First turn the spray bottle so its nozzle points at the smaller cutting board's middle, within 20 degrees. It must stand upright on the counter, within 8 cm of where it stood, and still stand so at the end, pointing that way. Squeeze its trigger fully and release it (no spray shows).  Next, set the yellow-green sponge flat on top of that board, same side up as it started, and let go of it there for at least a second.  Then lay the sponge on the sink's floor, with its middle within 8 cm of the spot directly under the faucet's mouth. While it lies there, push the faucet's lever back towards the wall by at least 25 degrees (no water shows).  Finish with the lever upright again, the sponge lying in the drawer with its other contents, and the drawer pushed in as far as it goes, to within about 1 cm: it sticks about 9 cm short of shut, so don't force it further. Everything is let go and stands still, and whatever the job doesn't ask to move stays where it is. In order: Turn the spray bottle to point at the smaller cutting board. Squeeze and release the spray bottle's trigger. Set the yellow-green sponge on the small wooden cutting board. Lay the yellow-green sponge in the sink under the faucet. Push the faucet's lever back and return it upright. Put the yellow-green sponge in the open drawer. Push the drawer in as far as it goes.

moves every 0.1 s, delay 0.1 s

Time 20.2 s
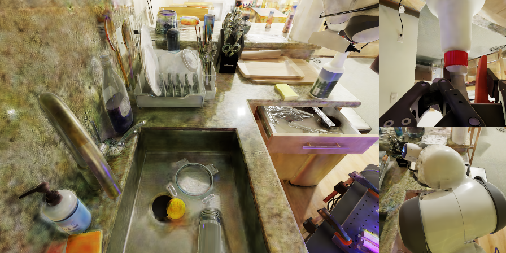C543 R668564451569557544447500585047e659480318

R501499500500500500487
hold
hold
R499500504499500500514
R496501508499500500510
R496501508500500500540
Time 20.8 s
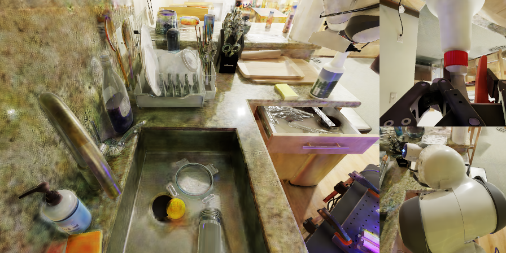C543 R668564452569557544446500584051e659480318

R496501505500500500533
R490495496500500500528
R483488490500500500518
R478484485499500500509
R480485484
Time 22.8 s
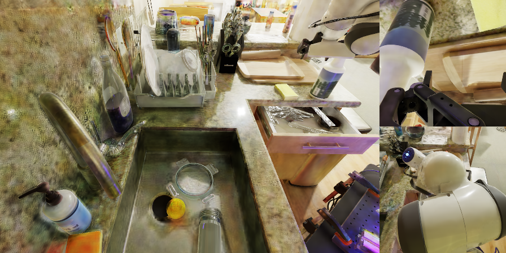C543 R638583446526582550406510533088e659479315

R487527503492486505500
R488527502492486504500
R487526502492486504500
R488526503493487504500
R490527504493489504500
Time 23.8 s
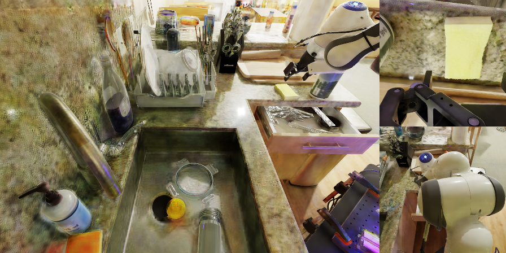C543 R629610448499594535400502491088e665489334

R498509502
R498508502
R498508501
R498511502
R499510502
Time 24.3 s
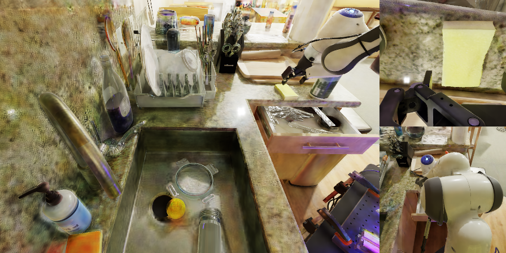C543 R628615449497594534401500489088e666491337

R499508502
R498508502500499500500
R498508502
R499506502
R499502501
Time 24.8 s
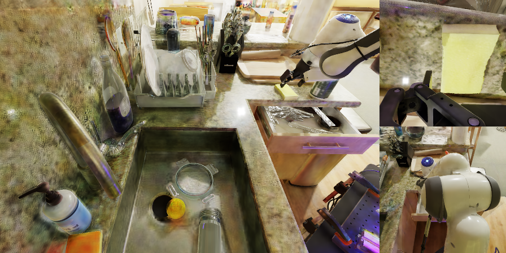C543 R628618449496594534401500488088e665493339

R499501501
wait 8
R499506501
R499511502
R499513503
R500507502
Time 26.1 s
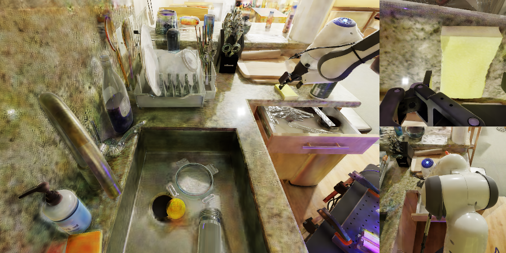C543 R628622450496594534401500488088e665495341

R501504502
R500505501
R500507502
R499507502
R500506502
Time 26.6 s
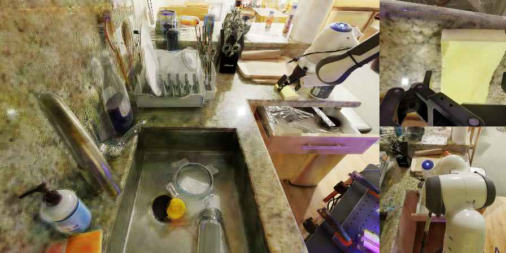C543 R628625451496594534401500488088e665497343

R500505501
R500502501500501500460
R500500500500501500460
R500499500500500500460
R501499499499500500460
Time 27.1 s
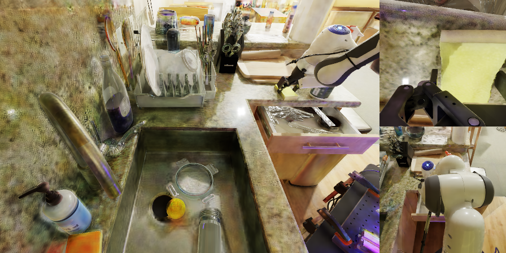C543 R628627451496594534401500489070e664498345

R501499499499500500460
R500500499499500500460
R499500500500500500460
R500500500500500500460
hold
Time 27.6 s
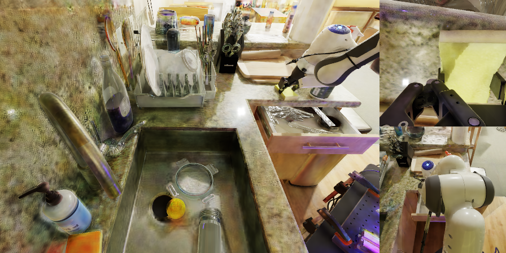C543 R628627451496594534401500489059e664498344

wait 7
R493477501500502500490
R486455501500504500490
R483451509499505499490
R485466517499504499490
R488490528
R491498529500502501490
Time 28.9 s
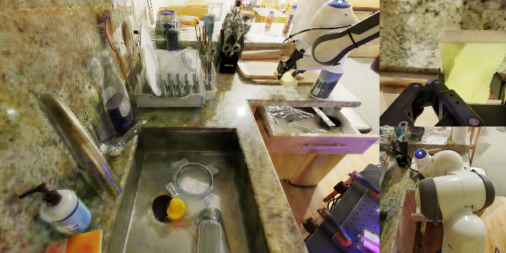C543 R622609455499594534400501495059e662493339

R492499527
R493499528
R493500528
R493501529499501500490
R493501529500502499490
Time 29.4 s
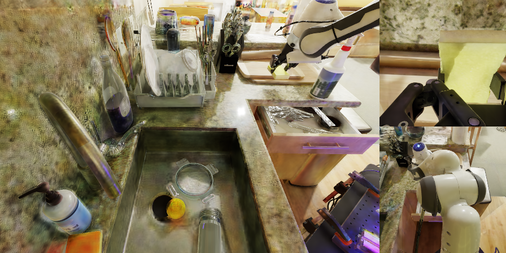C543 R618608469499594534400500497059e660501347

R492500529
R492501529
R494500529499501500490
R495500529
R493500529500502500490
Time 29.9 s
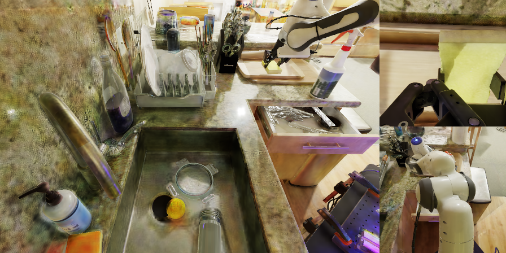C543 R613608484500594534400500499059e656515356

R493502529
R494503528
R497502518
R499506513
R500510510
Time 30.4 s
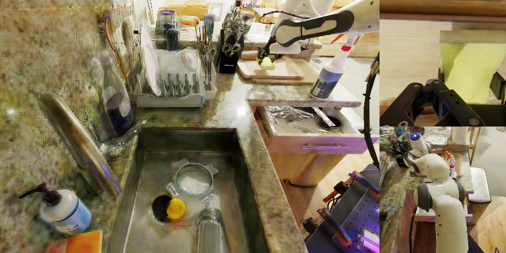C543 R610609496500594534400500500059e650530362

R500512511
R500509509500501500490
R500505505
R502505502
R502509501
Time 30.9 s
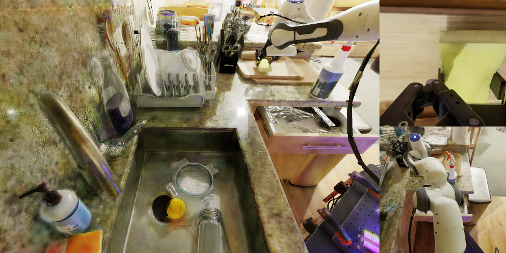C543 R609614499500594534400500500059e648540364

R503509502
R502508502
R502506503
R501503502500501500529
R502502502500501500529
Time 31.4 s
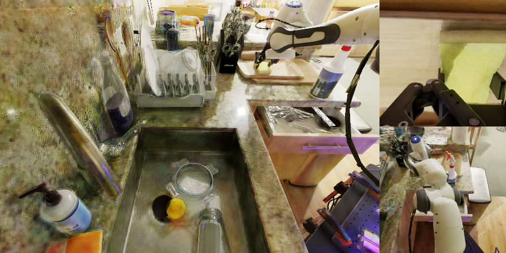C543 R609617499500594534400500500059e647542365

R503501501500501500529
R503501501500501500521
R502501501500501500512
R502501501
R502501500
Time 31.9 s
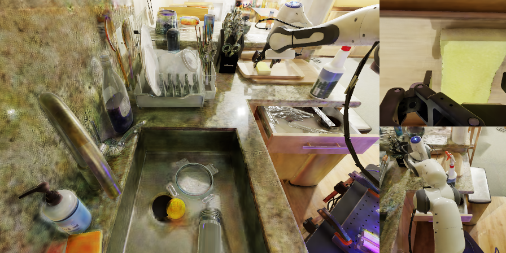C543 R609617500501594534400500501088e647543365

hold
hold
hold
hold
hold
hold
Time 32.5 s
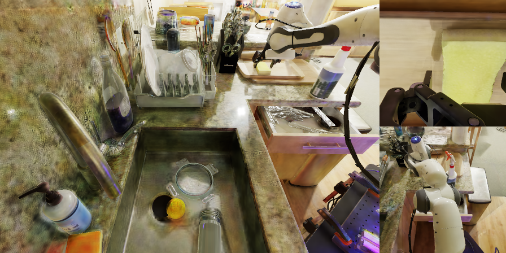C543 R610618500501594534400500501088e647543365

hold
hold
hold
hold
hold
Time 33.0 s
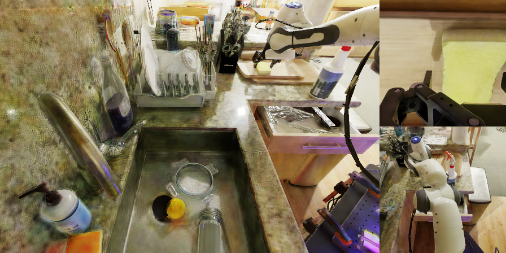C543 R610618500501594534400501501088e647543365

hold
hold
R500501500500500500482
R500502500500500500482
R500501501500500500460
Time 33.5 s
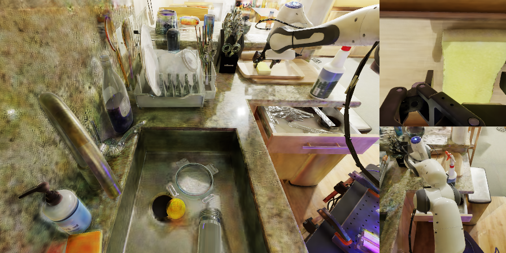C543 R610618500501594534400501501080e647543365

R500501501500500500460
R500500501500500500460
R499501500500500500460
R499501500500500500460
R500500500500500500460
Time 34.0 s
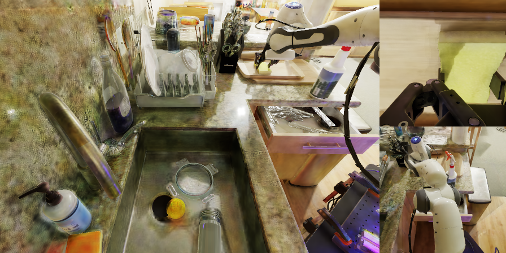C543 R610618500501594534400500501059e647542364

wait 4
R501481495
R502461490
R505451476
R507459466
R508469463
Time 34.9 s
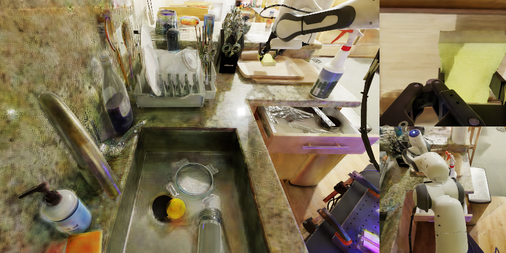C543 R611603494502594534400501502059e650527360

R508467465
R507464465
R507464464
R508466464
R508466464
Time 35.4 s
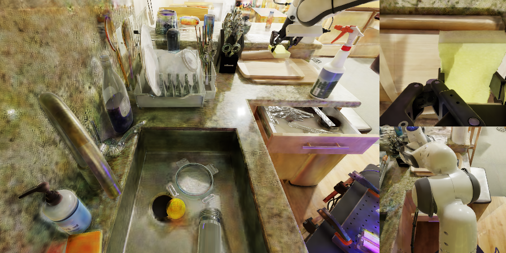C543 R615584477501594534400501502059e657500346

R508465464
R507465464
R508465464
R508465465
R505480478
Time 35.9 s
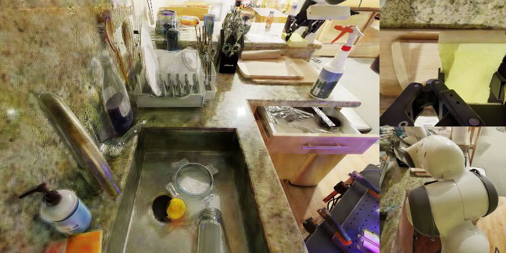C543 R618565460501594534400501502059e659485328

R502496492
R499507502
R500503503
R501498500
R501499498
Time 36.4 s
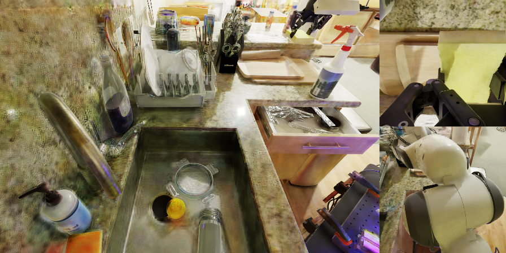C543 R619562457501594534400500501059e659482323

hold
hold
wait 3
R495501499500499500490e499500500
R483505495500496500490e496500500
R465510488499492501490e492501500
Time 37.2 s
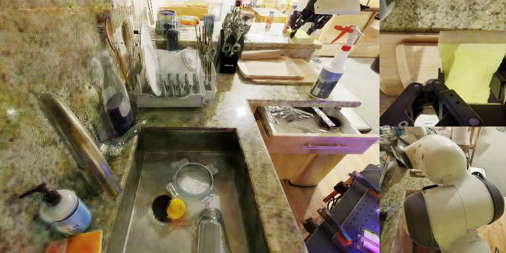C543 R618562456501594534400501500059e659482323

R448515481499489501490e488501500
R437518475499487501490e485501499
R426522467500484501490e481502498
R418525457500482501490e479502496
R414527446499480501490e477502494
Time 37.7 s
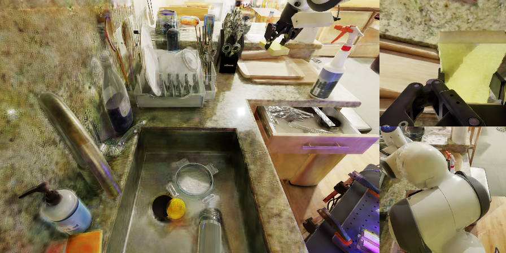C543 R586571442491594532403499475059e651483321

R412528435499478500490e475502492
R414529426499477501490e474502489
R417530416500477501490e474502486
R424531408500476501490e474502483
R431530402500476500490e475502481
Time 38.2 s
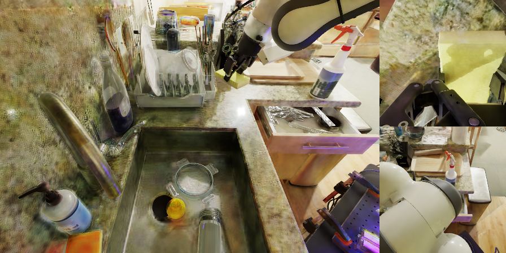C543 R539586401478595524423498436059e639483315

R441529398500477500490e476503479
R451528397500477500490e479502477
R461527397500477501490e481502475
R471526400500478501490e484502475
R480523405501480501490e486502475
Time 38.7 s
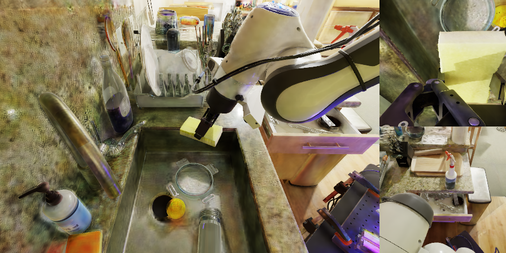C543 R513599351470595513455498411059e628484304

R488521412501482500490e489502475
R494518421501483500490e491502476
R499516431501485501490e493502479
R502514443501488501490e495501482
R504512455501490500490e496501485
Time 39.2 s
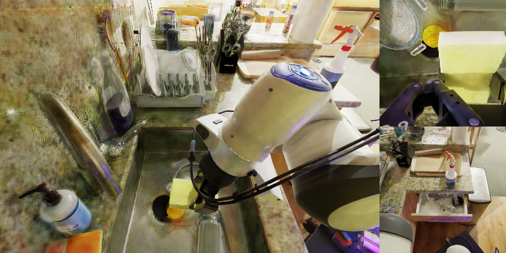C543 R507610301467594503490499400059e623485291

R502508469501493500490e497501489
R500504483501496501490e498501494
R500502495e499501498
hold
hold
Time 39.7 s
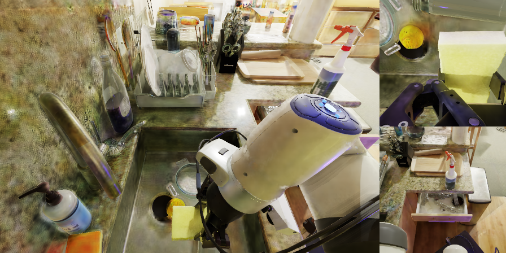C543 R509613289466594501500500400059e622485287

hold
hold
hold
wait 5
R493509500
R487518499
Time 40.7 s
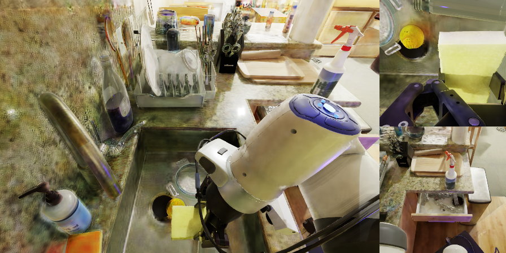C543 R508613289466594501500501400059e621486287

R482525499
R483523499
R484519499
R484519499
R483521499
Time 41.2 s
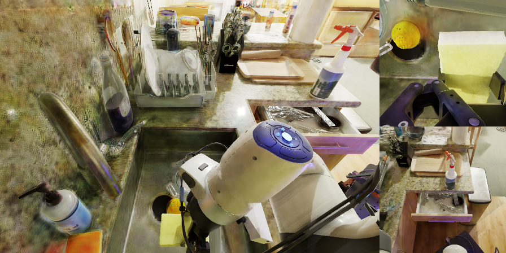C543 R500625289466594501500501400059e611494287

R483521499
R483520499
R484520498
R484521499
R484521499
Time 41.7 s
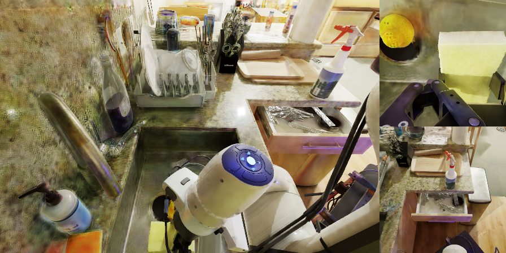C543 R492636288466594501500501400059e601504287

R484521499
R484521499
R486522499
R487523500
R490524500
